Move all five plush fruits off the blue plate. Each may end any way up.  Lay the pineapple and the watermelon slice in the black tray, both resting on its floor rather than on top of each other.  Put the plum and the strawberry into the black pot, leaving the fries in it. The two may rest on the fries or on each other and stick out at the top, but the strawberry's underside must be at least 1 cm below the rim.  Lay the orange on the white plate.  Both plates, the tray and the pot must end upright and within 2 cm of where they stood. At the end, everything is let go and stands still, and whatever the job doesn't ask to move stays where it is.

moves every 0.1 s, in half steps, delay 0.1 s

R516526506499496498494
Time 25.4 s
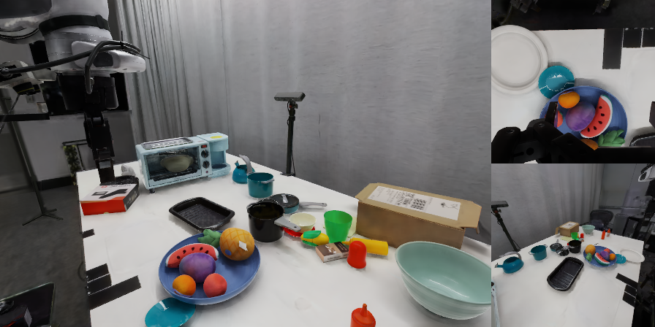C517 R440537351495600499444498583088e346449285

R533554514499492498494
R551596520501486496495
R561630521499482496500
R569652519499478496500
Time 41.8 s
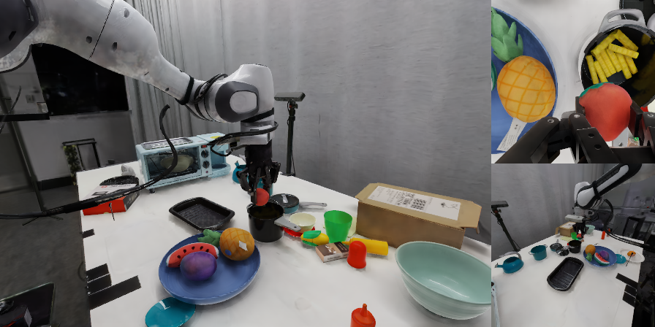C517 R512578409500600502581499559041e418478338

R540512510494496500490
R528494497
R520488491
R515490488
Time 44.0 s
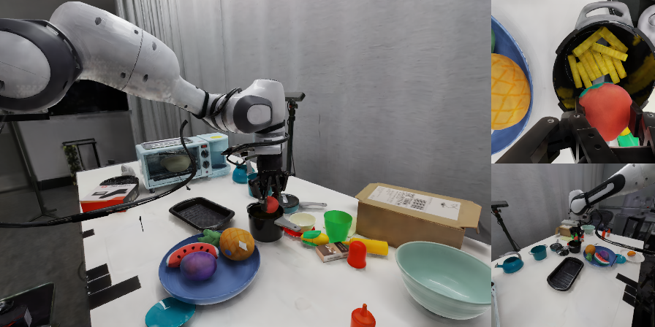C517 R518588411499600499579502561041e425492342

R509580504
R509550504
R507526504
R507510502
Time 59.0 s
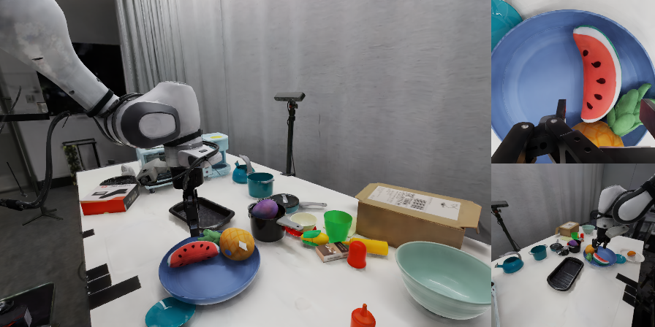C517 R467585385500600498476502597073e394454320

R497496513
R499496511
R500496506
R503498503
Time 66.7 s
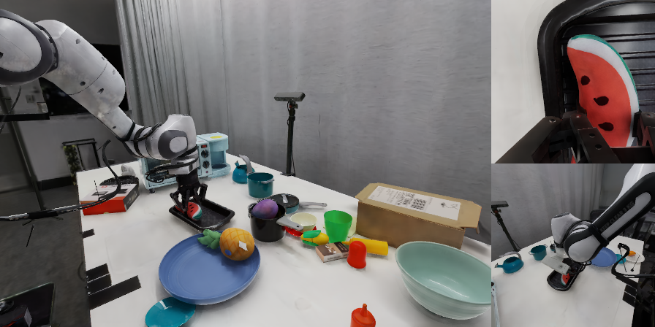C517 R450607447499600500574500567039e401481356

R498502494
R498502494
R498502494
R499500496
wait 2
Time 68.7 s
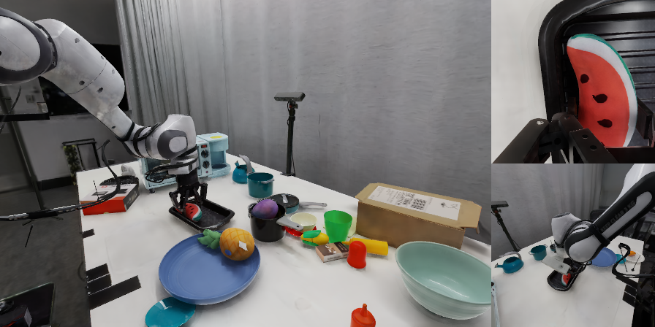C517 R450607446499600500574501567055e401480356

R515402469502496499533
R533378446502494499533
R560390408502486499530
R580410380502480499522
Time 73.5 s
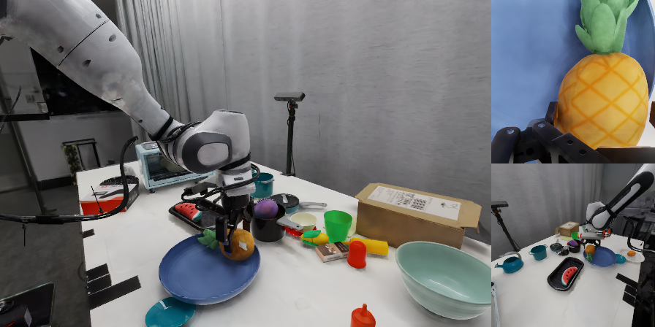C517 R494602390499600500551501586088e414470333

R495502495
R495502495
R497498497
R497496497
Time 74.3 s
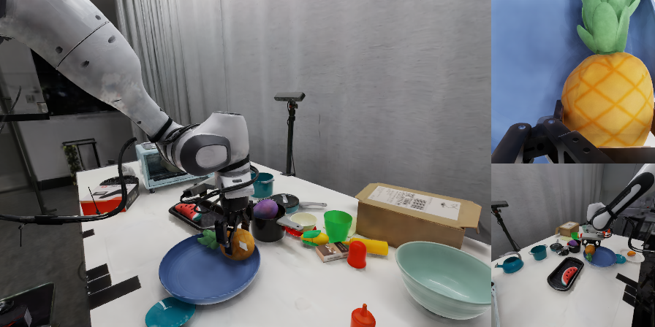C517 R494602389500600500551500586074e413470333

R498500501500500500460
R498502501500500500460
R500500500500500500460
R495466497
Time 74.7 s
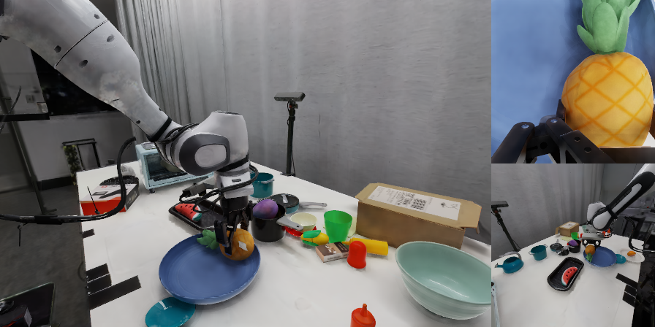C517 R493602389500600500551500586073e413470333

R492432494
R483386515500504500490
R472354534499510502490
R453370579499520502490
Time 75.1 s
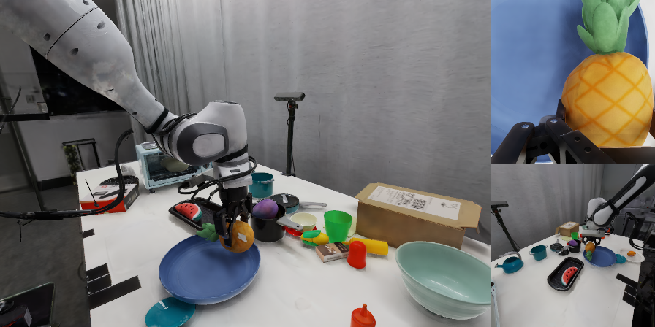C517 R493594390501600501552499585073e410467332

R440402617497528503490
R438454651497532503490
R444496672497534503490
R451526676497536503490
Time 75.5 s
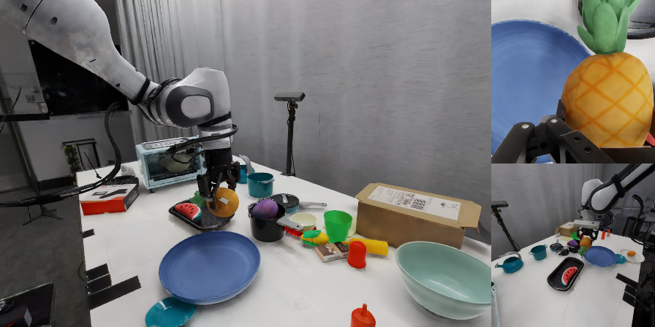C517 R483578407501600502563498578073e402463333

R460544676495538503490
R465554656495534503490
R468558639497532503490
R487544592497522503490
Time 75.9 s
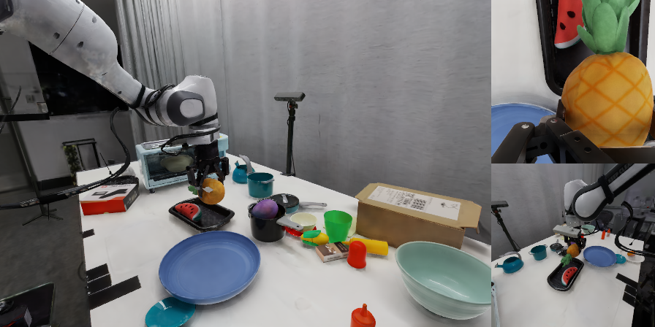C517 R472581431501600501576498565073e402469344

R506530552497514503490
R518514522497508503490
R523504508497504503490
R520502505
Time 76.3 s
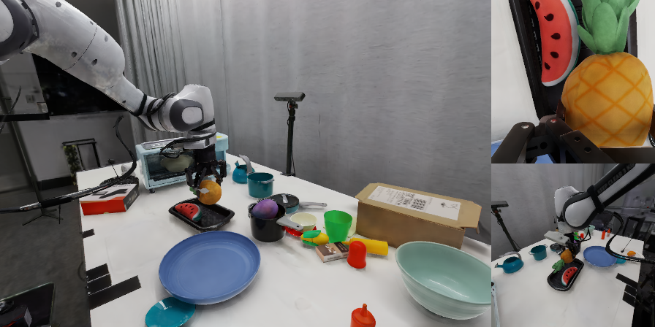C517 R470585440501600501580499560073e403475350

R514504505
R512506507
R510504508
R506502509
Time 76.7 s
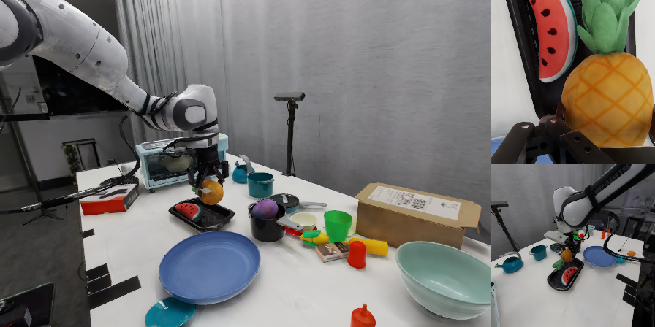C517 R471586440500600499580500559073e403477351

R502498506
R499496504
R496496501
R496498499
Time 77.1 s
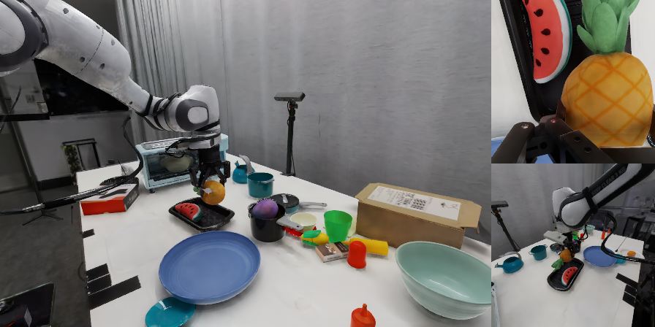C517 R472586441500600500581500559073e404478351

R495498497
R497498497
R497498497
R497498497
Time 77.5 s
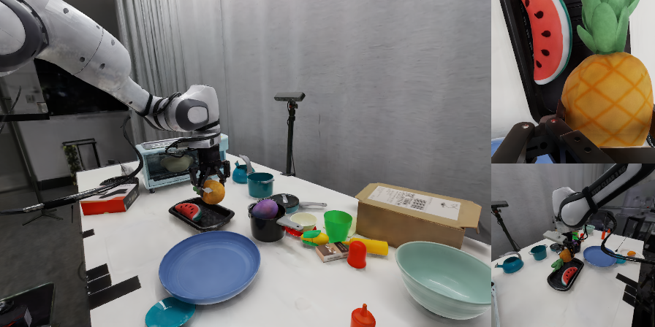C517 R472586441500600500580500559073e404478351

R497498497
R497498497
R500526500
R503552503500502500490
R505572503
R506586507
R505582505
R502572501
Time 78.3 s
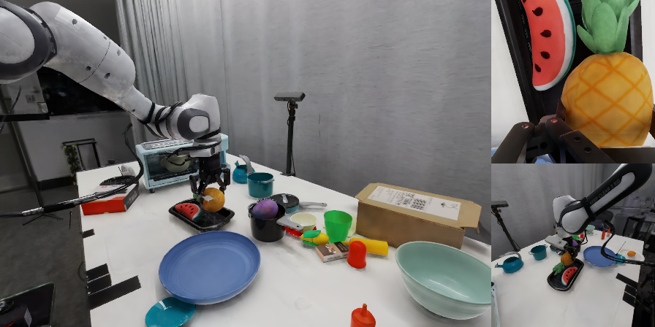C517 R471594440498600498581502559073e406481353

R502548501
R503526503
R503510505
R503504505
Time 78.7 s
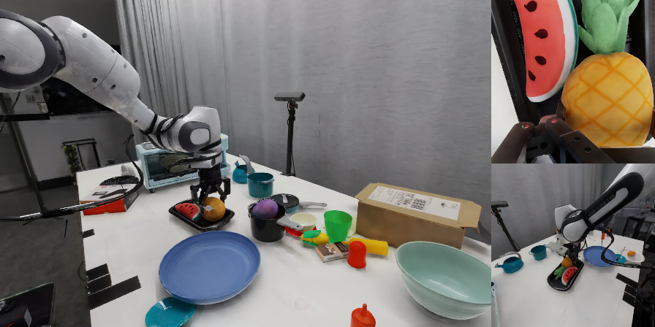C517 R471601439498600498581502559072e407484355

R503504505
R503504505
R503504503
hold
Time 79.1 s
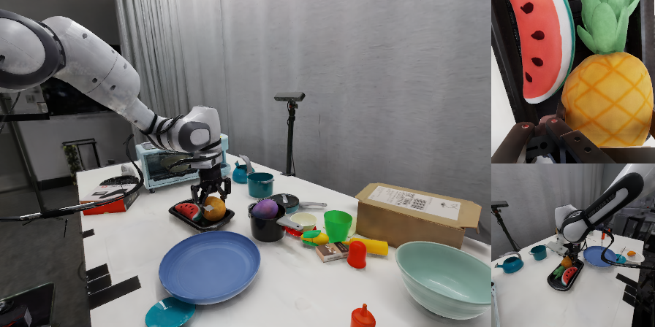C517 R471601440499600499581501559072e407484355

hold
hold
R499500498499500498515
R500498500499500498515
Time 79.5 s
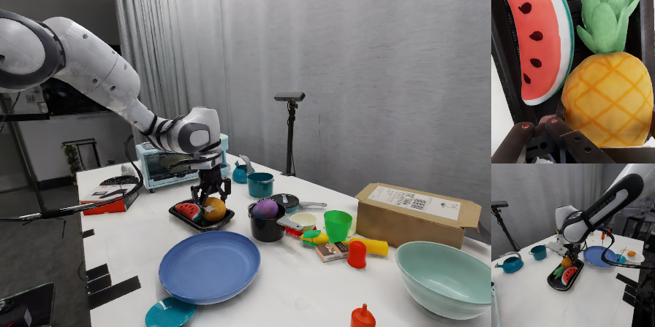C517 R471602440499600500581500559072e407484355

R499498498500500500515
R499496498500500500510
hold
hold
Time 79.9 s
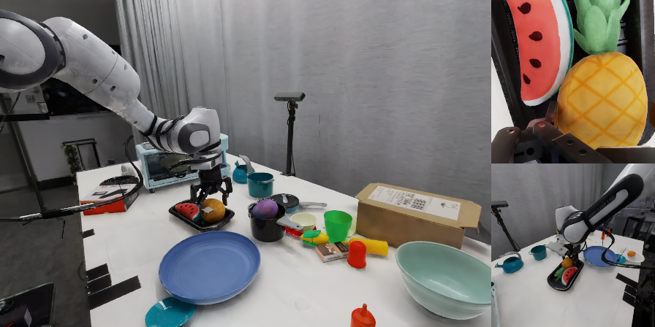C517 R471602440499600500581500559087e407484355

hold
hold
hold
R497476495
R493454489
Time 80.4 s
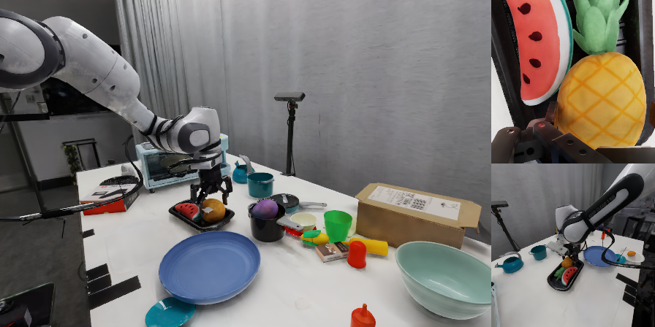C517 R471602440500600500581500559087e406483354

R493414489
R493384487
R491360488
R491350488
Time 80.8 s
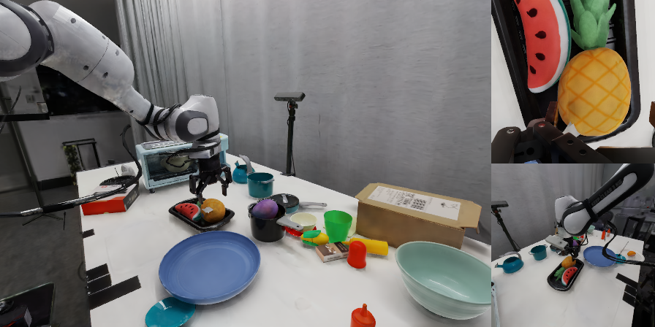C517 R472590441500600502581499559087e404478351

R494366493
R500384500
R503430503
R505468505
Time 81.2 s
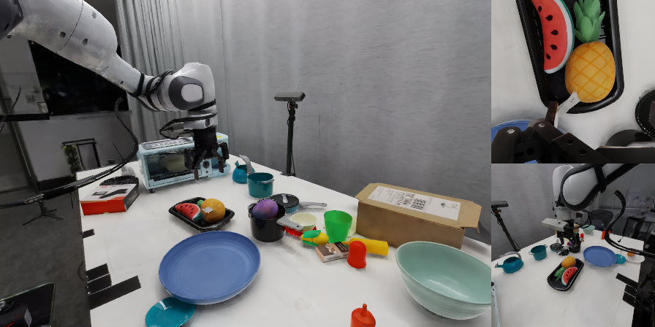C517 R471569440500600502581499559087e401471346

R505496505
R505508505
R505508505
R505508505
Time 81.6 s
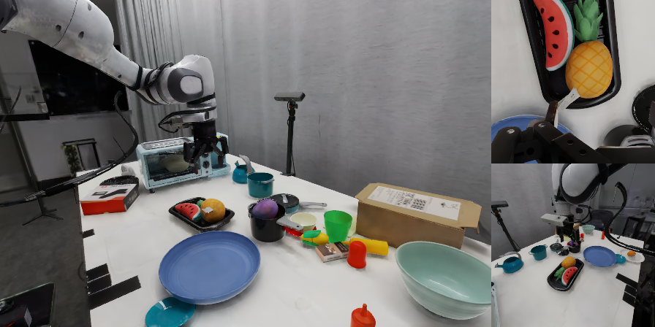C517 R471566440500600502581499559087e400470346

R506506507
R508504508
R506502507
R505500505
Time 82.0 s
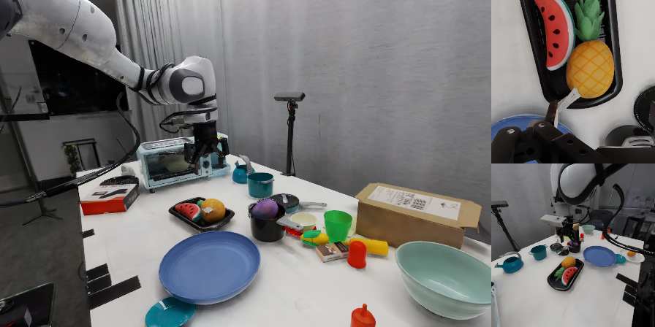C517 R471567440499600500581500559087e401471347

hold
hold
hold
hold
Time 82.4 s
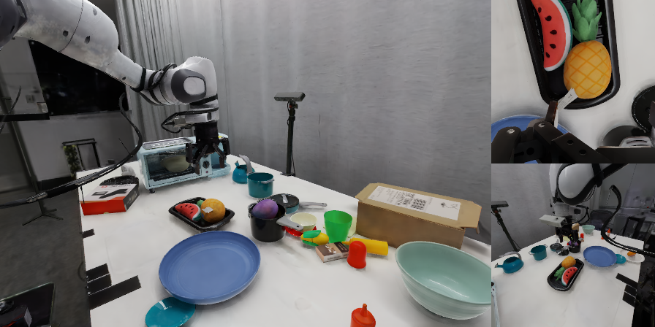C517 R472567441500600500581500559087e401472347

hold
hold
hold
hold
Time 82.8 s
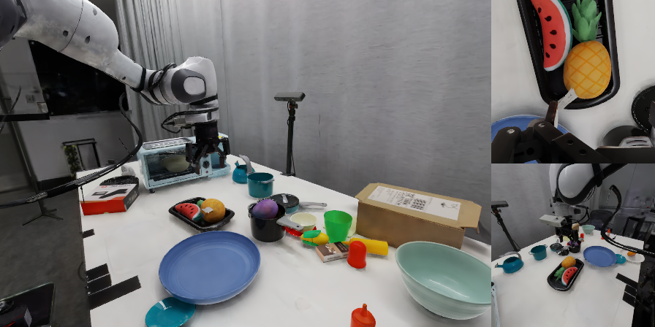C517 R472567441500600500581500559087e401472347

hold
hold
hold
hold
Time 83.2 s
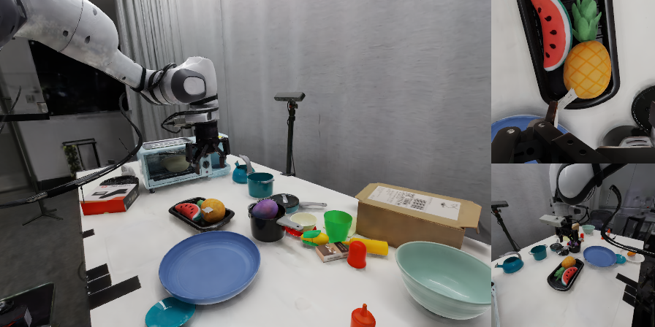C517 R472567441500600500581500559087e401472347

hold
hold
hold
hold
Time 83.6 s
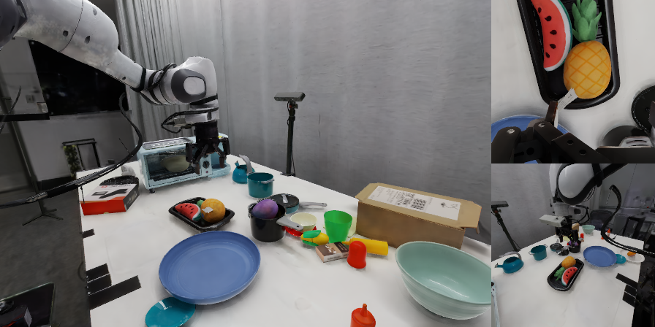C517 R472567441500600500581500559087e401472347

done
